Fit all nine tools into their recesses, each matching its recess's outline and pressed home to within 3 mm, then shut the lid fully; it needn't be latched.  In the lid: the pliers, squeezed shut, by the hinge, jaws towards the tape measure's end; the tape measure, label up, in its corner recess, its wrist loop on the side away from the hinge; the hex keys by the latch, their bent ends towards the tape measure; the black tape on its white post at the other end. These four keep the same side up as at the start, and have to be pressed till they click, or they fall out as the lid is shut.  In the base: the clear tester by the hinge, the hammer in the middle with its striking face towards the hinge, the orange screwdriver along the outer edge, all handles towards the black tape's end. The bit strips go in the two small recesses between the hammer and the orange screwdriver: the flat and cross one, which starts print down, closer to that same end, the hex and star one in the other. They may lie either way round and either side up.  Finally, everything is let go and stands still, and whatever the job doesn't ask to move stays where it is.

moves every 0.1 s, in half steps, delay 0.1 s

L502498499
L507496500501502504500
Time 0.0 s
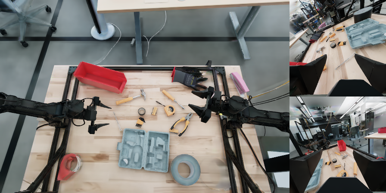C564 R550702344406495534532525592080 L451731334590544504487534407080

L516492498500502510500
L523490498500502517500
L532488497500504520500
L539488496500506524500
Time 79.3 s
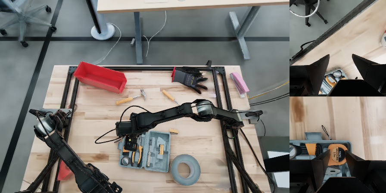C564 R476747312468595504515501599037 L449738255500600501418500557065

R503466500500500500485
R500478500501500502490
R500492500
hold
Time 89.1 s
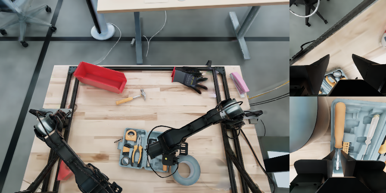C564 R523746292501600501401501511010 L449738255500600501418500557065

R495496469
R495496469
R496496471
R496496471
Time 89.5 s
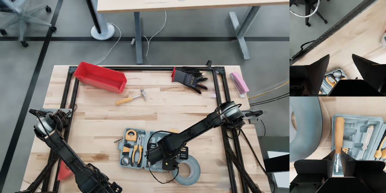C564 R523745287501600501401500511010 L449738255500600501418500557065

R496496474
R496496484
R498504494
R499510498
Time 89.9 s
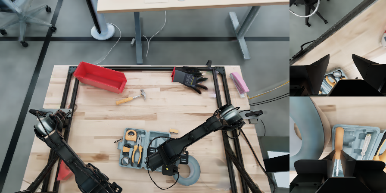C564 R522745282500600501401500511010 L449738255500600501418500557065

R497514500
R498516501
R500516500
R500514500
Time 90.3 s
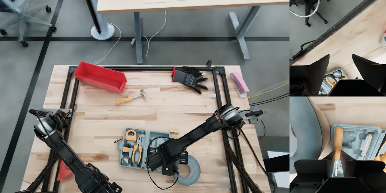C564 R522747282500600501401499511010 L449738255500600501418500557065

R501514502
R501510502
R504494502
R504476502
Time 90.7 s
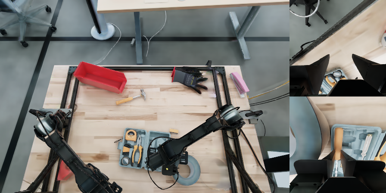C564 R522747282499600501401499511011 L449738255500600501418500557065

R501474502500500497540
R500472500500500500540
R500484500500500500540
R499492498498502501524
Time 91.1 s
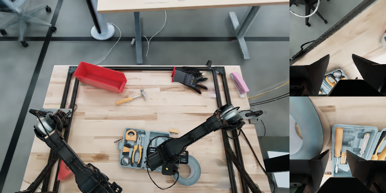C564 R522743282501600501401500511047 L449738255500600501418500557065

R499496498498500501512
hold
hold
hold
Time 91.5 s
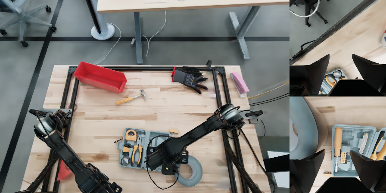C564 R522743282500600501401500511064 L449738255500600501418500557065

R502498516
R508496566500504500500
R523498621502508499500
R543500652500508500500
R560506649500508500500
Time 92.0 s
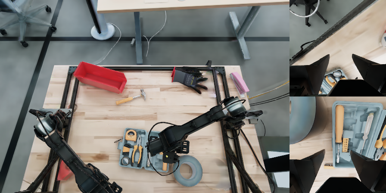C564 R525742298501600500401501515065 L449738255500600501418500557065

R563508622501508502500
R548508574
R522504531
R504500505
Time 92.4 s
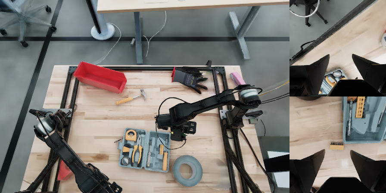C564 R535743318500600500402500518065 L449738255500600501418500557065

hold
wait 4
R498512501
R500524500500502500500
R500530500
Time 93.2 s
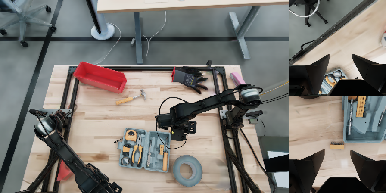C564 R535744318500600500402500518065 L449738255500600501418500557065

R500522500
R500522500
R501528502
R500528500
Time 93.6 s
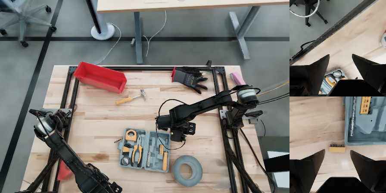C564 R535749318500600500402500519065 L449738255500600501418500557065

R502522499
R500518500
R500514500
R500508500
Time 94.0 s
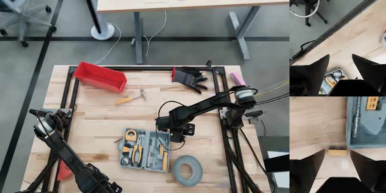C564 R535753318500600500402500519065 L449738255500600501418500557065

R503504500499502498470
R501504502499502498470
R500504500500500500481
R502502499500500500489
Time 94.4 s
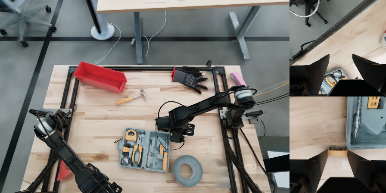C564 R535754319500600500402500520047 L449738255500600501418500557065

R503498500500500500489
R503496500499500498489
R503458500
R503422500
R503442500500546500490
R504482499499592498490
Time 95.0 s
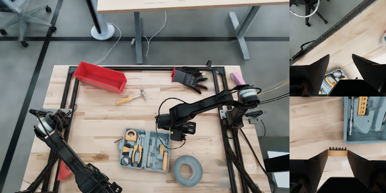C564 R536745319500600499403500523047 L449738255500600501418500557065

R500502500497618500490
R500502500496616501490
R501502502494614499490
R501500502496614498490
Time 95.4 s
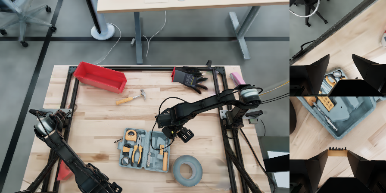C564 R536744318500600500446500584047 L449738255500600501418500557065

R500498500497568500490
R500500497500522500490
hold
hold
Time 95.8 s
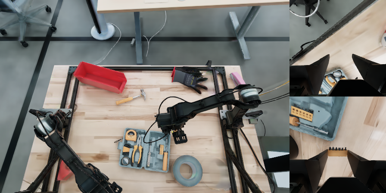C564 R536743318500600499483501599047 L449738255500600501418500557065

hold
hold
R495500496500502500490
R482496481500506500490
R461492459500512500490
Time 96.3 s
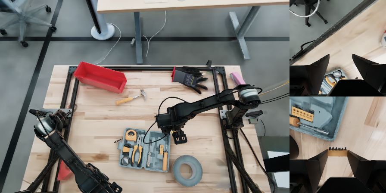C564 R535743317500600499484501599047 L449738255500600501418500557065

R447492437497516500490
R440492417497520500490
R441494404500522500490
R447498393500522500490
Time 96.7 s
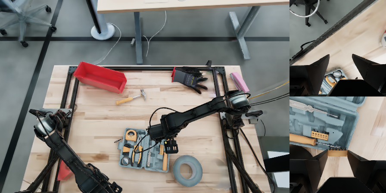C564 R525742304500600499495501600047 L449738255500600501418500557065

R454500388497522500490
R464504393497522500490
R477508406497520500490
R488506425499514498490
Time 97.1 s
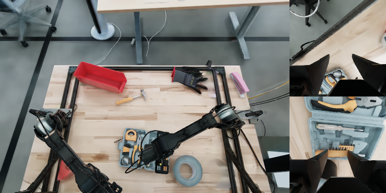C564 R516743283500600499511501599047 L449738255500600501418500557065

R494506455500508500490
R499502481
hold
hold
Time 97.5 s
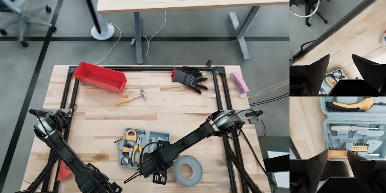C564 R515744274500600499516501599047 L449738255500600501418500557065

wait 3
R500506500
R498510501
R498516501
R500520500
R500516497
